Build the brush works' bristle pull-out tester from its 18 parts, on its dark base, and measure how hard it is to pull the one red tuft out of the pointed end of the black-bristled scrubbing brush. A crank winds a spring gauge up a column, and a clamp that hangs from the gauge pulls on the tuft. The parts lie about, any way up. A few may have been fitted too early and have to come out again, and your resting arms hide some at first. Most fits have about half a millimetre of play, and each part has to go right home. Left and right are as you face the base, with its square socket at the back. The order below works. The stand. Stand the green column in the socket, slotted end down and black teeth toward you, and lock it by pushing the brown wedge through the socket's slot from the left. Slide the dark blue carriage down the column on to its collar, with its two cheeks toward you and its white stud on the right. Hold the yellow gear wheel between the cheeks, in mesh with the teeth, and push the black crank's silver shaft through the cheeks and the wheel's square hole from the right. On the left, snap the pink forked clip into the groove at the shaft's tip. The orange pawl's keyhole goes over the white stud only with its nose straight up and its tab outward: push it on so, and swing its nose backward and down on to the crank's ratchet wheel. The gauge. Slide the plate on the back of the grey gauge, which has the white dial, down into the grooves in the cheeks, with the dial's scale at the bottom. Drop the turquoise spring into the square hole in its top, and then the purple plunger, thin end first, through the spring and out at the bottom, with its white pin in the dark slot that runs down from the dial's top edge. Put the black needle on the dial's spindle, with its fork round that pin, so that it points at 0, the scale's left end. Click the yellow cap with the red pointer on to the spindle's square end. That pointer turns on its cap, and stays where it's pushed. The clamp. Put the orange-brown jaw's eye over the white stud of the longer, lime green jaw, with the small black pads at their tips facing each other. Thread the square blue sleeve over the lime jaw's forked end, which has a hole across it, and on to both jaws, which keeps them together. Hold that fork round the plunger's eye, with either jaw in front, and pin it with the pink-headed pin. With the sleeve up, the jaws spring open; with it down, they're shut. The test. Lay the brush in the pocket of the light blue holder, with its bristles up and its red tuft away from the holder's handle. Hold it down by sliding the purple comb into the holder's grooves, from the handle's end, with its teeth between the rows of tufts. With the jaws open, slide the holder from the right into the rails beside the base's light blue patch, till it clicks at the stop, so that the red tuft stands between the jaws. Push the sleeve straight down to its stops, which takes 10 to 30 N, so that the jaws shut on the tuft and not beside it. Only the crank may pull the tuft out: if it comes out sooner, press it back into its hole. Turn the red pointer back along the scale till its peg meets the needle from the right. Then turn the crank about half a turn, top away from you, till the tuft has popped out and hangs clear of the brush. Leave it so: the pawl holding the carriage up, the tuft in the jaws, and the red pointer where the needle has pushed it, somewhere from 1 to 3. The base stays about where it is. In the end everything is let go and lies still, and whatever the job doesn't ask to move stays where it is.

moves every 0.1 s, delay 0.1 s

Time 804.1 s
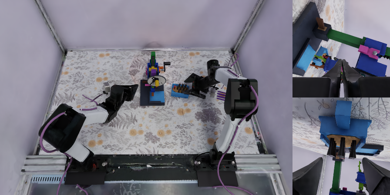C559 R557725405457588520483514403070 L485708396529536589504407536002

R534499492490499486500
R525505489490499489500
R521509489490499491468
R519509490491499491468
R519505493493499492477
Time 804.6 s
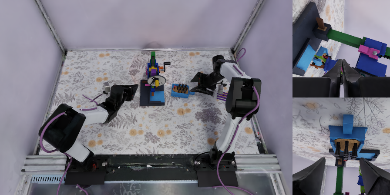C559 R566724405467593514484509402050 L485708396529536589504407536002

R519503496494499492500
R517502496495499494500
R515504496496499494500
R513506496496499495500
R512507496496499495500
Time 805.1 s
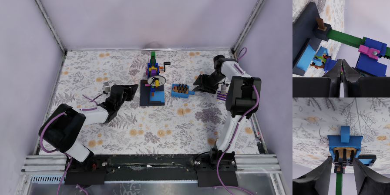C559 R570726404472596510485506401038 L485708396529536589504407536002

R511506496496499495500
R510503497496499496500
R509500498497500497500
R508499499498500497500
R507498499498500497500
